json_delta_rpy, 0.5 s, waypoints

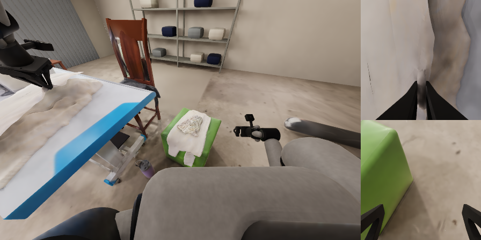R 498 -371 -291, 67 1 -74, 0 -100 -1, 89. L 401 531 103, 22 24 -95, 8 -97 -23, 9. Base. Camera 62 61 277, 69 -1 -72, -1 -100 0

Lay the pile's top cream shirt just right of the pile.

{"right": {"position": {"x": 0.0, "y": 0.0, "z": -0.2}}, "left": {"position": {"x": 1.2, "y": 0.4, "z": 5.2}, "rotation": {"roll": 0.6, "pitch": -0.2, "yaw": 0.1}, "grip": 0.00}}
